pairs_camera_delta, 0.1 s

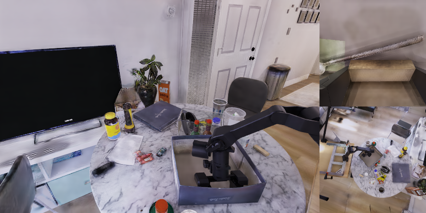R 232 345 590, 4 99 13, 100 -4 4, 71. Camera 599, -1 -89 -46

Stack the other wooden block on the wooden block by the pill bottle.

position x=-1 y=-9 z=+0 grip=-41
